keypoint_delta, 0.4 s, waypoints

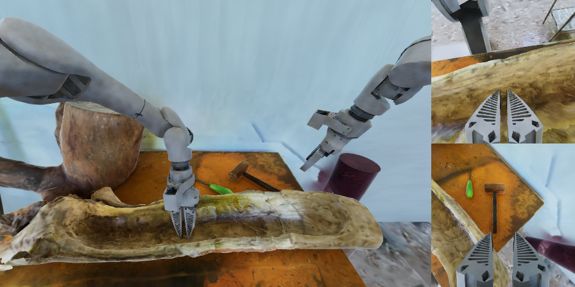R 364 375 499, -17 94 30, 66 -12 74, 60. L -101 541 312, 3 94 -34, -99 8 12, 17. Base. Camera 581, 0 50 87, 100 -1 0

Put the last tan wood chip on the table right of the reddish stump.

R500500500497501497503500504 L499491501504501500495502501 B500500500
